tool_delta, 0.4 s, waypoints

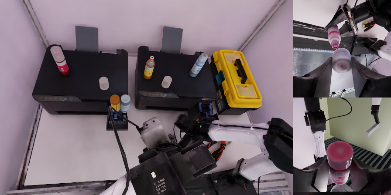R 192 684 92, -60 33 -73, 77 -3 -64, 36. L 153 518 82, 24 86 45, 81 -43 40, 33. Camera 821, 13 86 50, 99 -15 0

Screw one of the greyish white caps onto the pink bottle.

R490504498496493510464 L481494503511509477467
